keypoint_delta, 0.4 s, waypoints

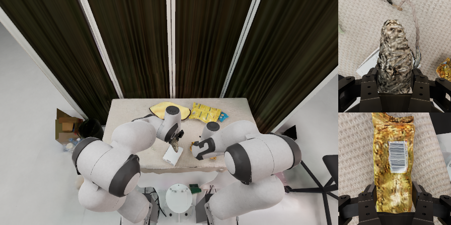R 209 1113 446, -1 100 0, -38 -1 -92, 44. L 4 1019 474, 1 100 -4, 95 1 33, 38. Camera 1169, -2 82 56, 100 2 0

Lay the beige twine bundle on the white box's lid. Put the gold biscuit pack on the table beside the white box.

R498503503499500495503500503 L514563481461499501537500518
